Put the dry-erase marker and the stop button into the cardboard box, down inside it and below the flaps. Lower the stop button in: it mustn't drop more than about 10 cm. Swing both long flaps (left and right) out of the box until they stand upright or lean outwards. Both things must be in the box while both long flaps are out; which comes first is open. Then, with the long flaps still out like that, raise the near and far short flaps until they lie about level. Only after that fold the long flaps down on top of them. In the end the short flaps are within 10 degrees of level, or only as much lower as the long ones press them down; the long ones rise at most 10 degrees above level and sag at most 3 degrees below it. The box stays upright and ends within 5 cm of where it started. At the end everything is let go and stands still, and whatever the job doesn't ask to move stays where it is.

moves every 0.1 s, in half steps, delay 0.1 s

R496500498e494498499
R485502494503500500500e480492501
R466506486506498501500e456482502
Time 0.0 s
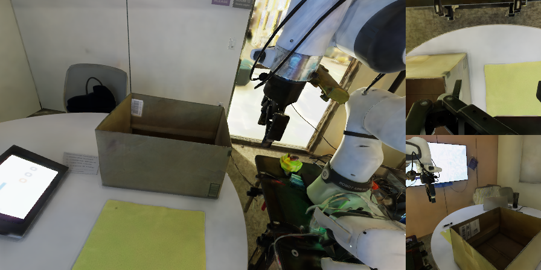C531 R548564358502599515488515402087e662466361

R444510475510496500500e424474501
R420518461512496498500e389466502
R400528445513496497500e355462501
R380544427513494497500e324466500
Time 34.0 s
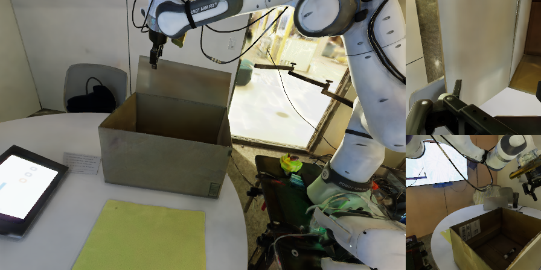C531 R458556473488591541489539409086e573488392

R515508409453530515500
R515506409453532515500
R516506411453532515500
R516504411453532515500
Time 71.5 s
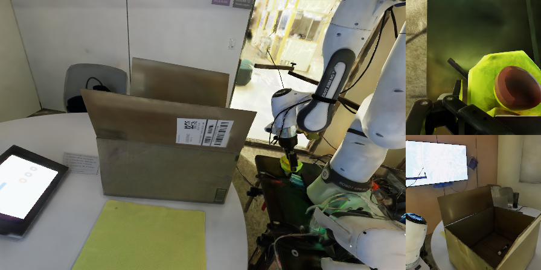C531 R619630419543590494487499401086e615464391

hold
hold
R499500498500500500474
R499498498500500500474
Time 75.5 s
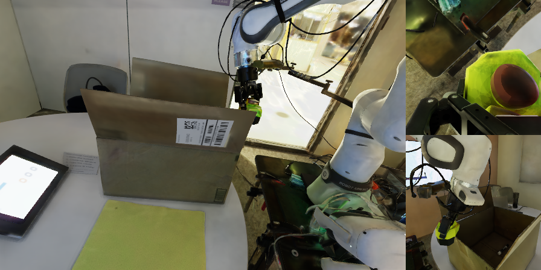C531 R557576422526591467424499435079e623460378

R428484506498522494490
R424486504498522494490
R412486501496526495490
R428488503496520495490
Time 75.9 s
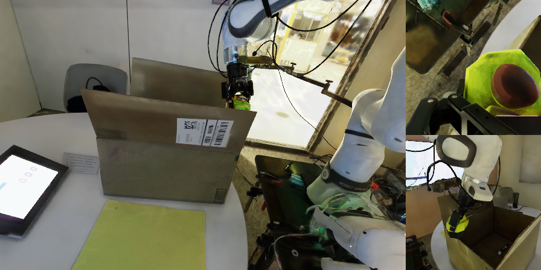C531 R544574422522591464416499445079e615461380

R424492504496522495490
R418494504496522495490
R409496501496526495490
R428496503498520494490
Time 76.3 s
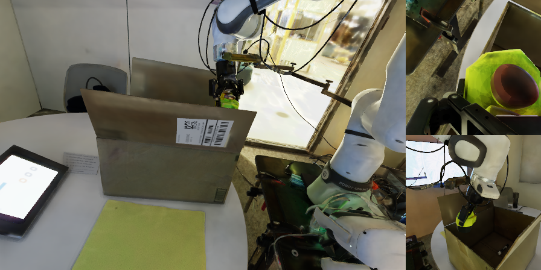C531 R532574420518591461411499455079e608464382

R426502503498520494490
R421506504498520497490
R410510503498524497490
R431508506498518497490
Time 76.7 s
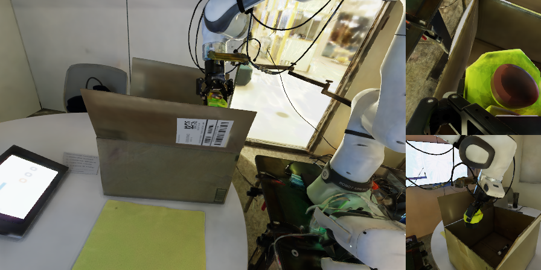C531 R521575419515590460407499464079e601466383

R428516506498518497490
R423522506499520498490
R411528504499522498490
R429522508499516498490
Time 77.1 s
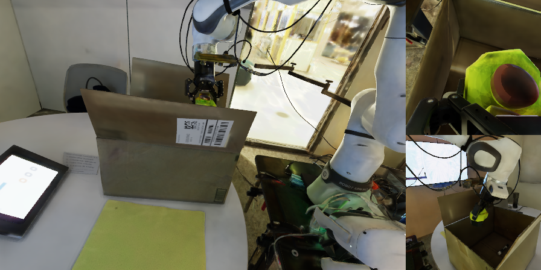C531 R510578418512590458404500472079e593470384

R428530509499516498490
R423536510500518500490
R412544509500520500490
R431534509500516500490
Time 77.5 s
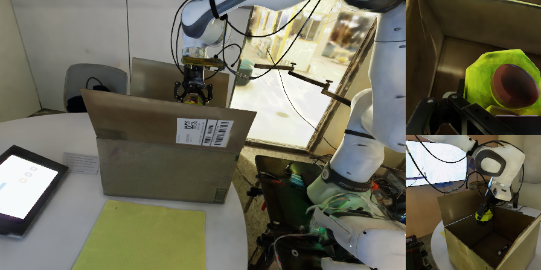C531 R502582417509590457402500479079e587474385

R429542508500514500490
R428546509500516500490
R419552508500518500490
R433544510500514500490
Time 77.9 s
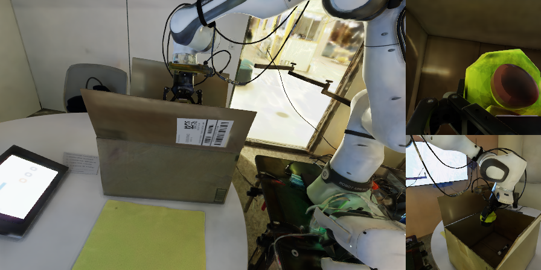C531 R492588415507590457401500485079e581479386

R433550505500514500490
R428554503498514501490
R423560500498516501490
R422566496498516501490
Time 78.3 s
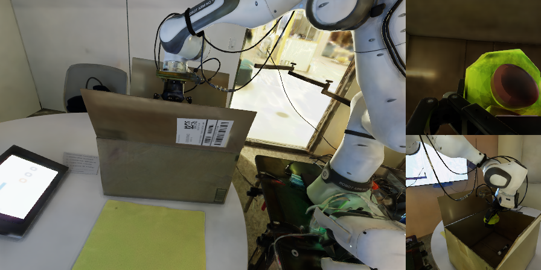C531 R482596413504590457400500492079e573486387

R424572494500514500490
R430570492500512500490
R433572487498510501490
R436574484498510501490
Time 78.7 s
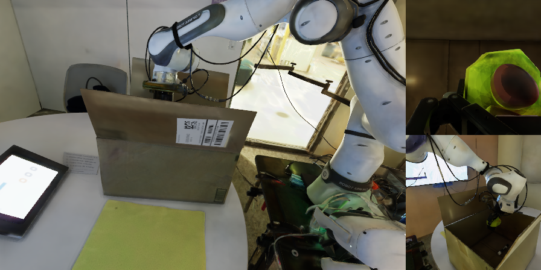C531 R473605410502590457400501497079e567493388

R443570484498510501490
R449572481498508501490
R453574476498506501490
R458570477
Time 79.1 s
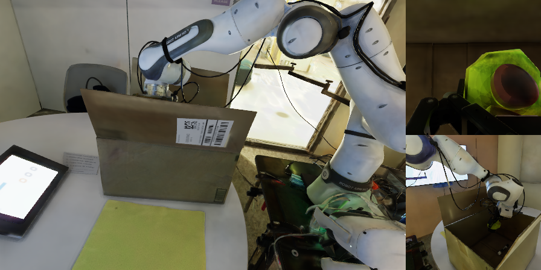C531 R466617404501590457400501500079e561502387

R460572473
R460576473
R464566477
R467570481
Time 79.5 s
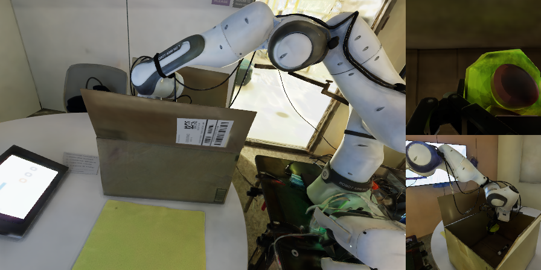C531 R461628397501590457400501500079e557509386

R470570485
R474556493
R479554499
R481548505
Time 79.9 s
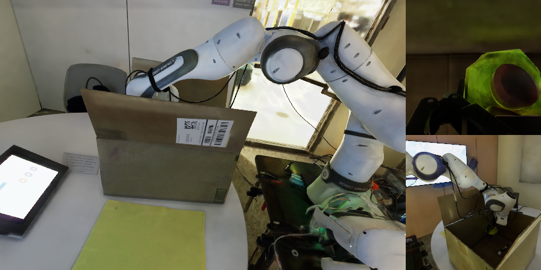C531 R459636393501590457400501499079e555515385

R485542507
R486532508
R487528510496504501490
R489524512496504501490
